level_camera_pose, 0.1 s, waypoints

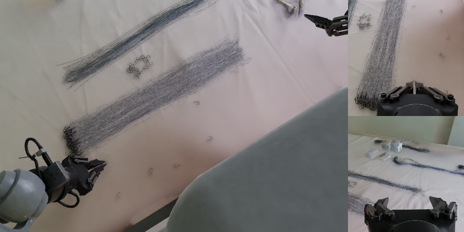R 307 865 401, -65 58 50, 60 -1 80, 89. L -171 1056 67, 42 86 29, 56 0 -83, 7. Camera 1091, 0 98 17, 100 0 0
R577716350435558550560499580089 L457764267542586529556500417007

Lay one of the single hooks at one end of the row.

L458765267547586518535500406005
